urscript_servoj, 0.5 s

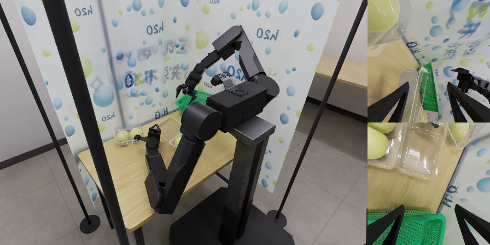R joints 60 157 -38 -100 -54 23 6, 454 -84 194, 21 41 -89, 82 41 39, 85. L joints 0 -30 -18 100 111 -5 -21, 423 151 92, 74 -67 4, -14 -9 99, 65. Camera -484 703 864, 63 -53 -56, -65 -76 0
servoj([1.0499, 2.7388, -0.6583, -1.7388, -0.9474, 0.4027, 0.1112]) # right
rq_move(39) # right
servoj([0.0039, -0.5194, -0.3184, 1.7489, 1.9323, -0.0904, -0.3604]) # left
rq_move(89) # left

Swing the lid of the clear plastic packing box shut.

rq_move(41) # right
servoj([0.0317, -0.5641, -0.3159, 1.6977, 1.7463, -0.3663, -0.4853]) # left
rq_move(86) # left
